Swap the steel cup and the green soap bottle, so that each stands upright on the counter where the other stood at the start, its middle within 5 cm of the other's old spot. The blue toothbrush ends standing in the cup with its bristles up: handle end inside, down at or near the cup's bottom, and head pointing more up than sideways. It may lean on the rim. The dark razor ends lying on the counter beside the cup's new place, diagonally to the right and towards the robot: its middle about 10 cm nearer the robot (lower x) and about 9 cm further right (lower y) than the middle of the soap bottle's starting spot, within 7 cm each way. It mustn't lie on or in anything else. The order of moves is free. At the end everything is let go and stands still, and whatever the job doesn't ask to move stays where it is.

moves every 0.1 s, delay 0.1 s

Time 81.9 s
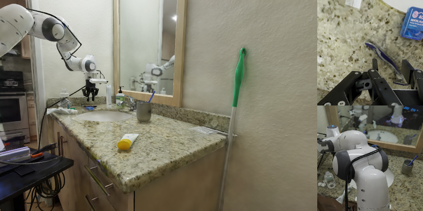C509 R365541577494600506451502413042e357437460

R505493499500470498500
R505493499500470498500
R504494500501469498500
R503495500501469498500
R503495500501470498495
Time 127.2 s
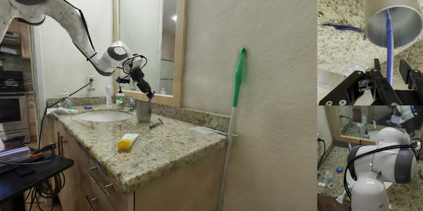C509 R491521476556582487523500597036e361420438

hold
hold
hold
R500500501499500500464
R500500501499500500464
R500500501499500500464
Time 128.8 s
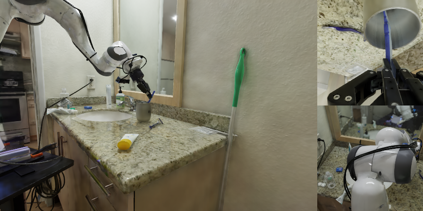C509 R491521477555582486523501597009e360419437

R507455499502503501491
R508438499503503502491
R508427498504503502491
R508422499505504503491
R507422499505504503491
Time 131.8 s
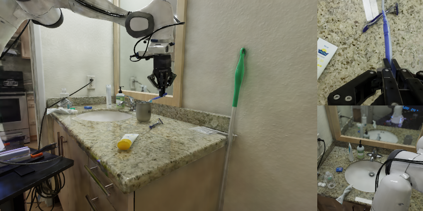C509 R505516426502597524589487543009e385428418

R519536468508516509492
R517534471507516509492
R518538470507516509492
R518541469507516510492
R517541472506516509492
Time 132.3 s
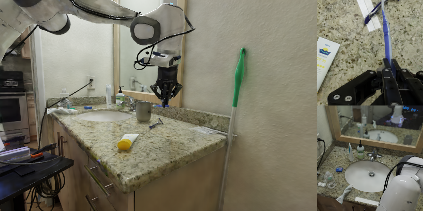C509 R507525416497593536596492529009e394436412

R516543474505514508492
R515545477504513507492
R513544483502511506492
R511543487501509505492
R510533492500507504492
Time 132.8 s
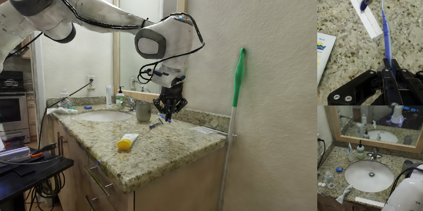C509 R510538408494590543598497518009e401445406

R509530495499506503492
R508527496499506502492
R508527496499506502492
R508525495499506502492
R509524493498506501492
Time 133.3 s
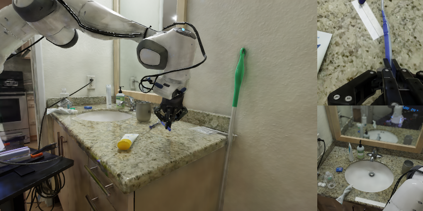C509 R510544409492589544598499518009e403449406

R509524493498506501492
R509523493498505500492
R509524493498505500492
R509524493498505500492
R509523493498505500492
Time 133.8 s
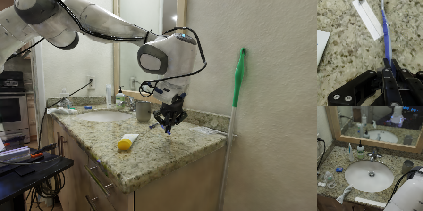C509 R510548409492589544598500517009e404451406

R509520493498505500492
R509517493498505500492
R509515493498505500492
R509514493498505500492
R509514493498505500492
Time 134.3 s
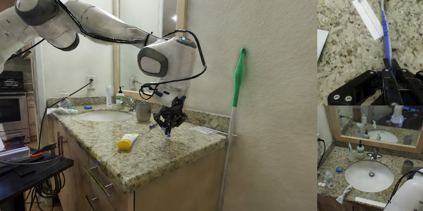C509 R510549408492590544599500517009e404452405

R508513494499504500492
R506510496499503500492
R504505498
hold
hold
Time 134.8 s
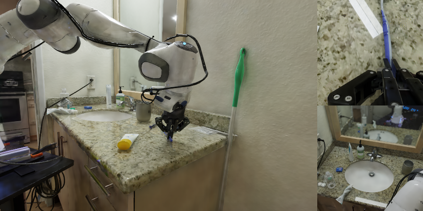C509 R512553407494590543599500513009e405454405

hold
R498499500
R498499500
R498499500
R498499500
R498499500
R498499500
R498499500
R498499500
R498499500
R498500500
R498500500
R498500500
R498500499
R498500499
R498499499
R498500499500500500534
R498500499500500500534
R498499499500500500534
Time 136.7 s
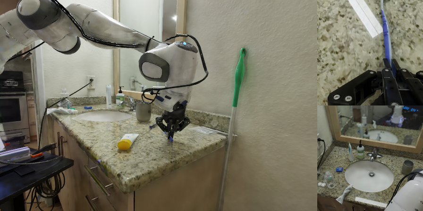C509 R512553407494590543599500513019e405454405

R498499499500500500523
R499499499500500500511
hold
hold
hold
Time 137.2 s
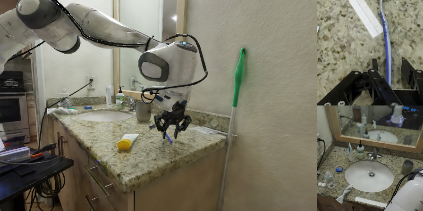C509 R512553407494590543599500513043e405454405

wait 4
R500490501496500499500
R500480501493500499500
R499473507486500498500
R497469514481501498500
R495475521477502498500
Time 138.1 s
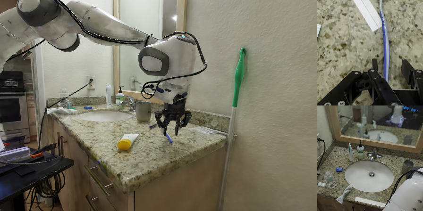C509 R513547407496595532599500515043e403450410

R493482526476502497500
R493490527475502497500
R493496525475503497500
R494500522475503497500
R496502519477503497500
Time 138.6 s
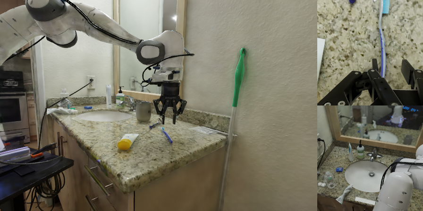C509 R510541418499600500599501515043e395444425

R498502514482503497500
R501503510485503497500
R503505506487503497500
R505506503487502498500
R505506504488502498500
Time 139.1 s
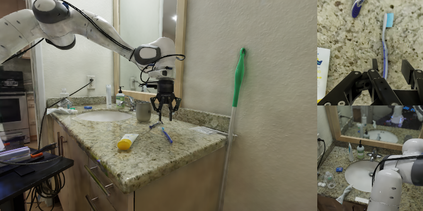C509 R508541424502598482599501515043e391444435

R506506504490502498500
R507505506490502498500
R508505506490502497500
R508504506490502497500
R509504504492502498500
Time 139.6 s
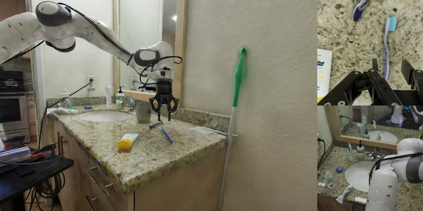C509 R507542426503596473599501515043e390445439

R509504502494502498500
R510503500496502498500
R510502499496503498500
R510502499497503498500
R509503500497502499500
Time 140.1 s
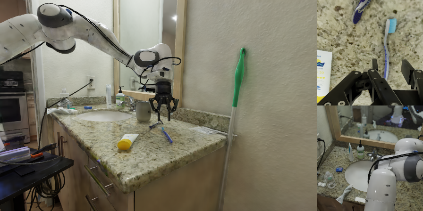C509 R507542427504595470599501514043e389447441

R508503501497501499500
R506503501
R503501500
hold
R498498499
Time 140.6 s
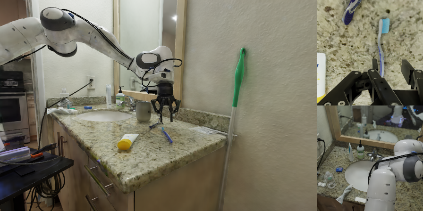C509 R510543427505594467599500514043e391450442

R498497499
R498498500
R498499500
R498499501
R498499501
R498499501
R498499501
R498499502
R498500502
R498500502
R498500501
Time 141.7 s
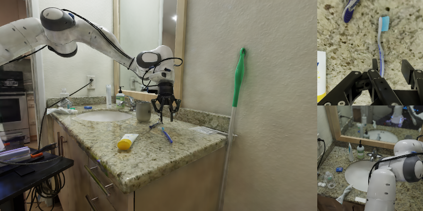C509 R510542427504594467599500513043e391450442

R498501501
R498501500
R498501500
hold
hold
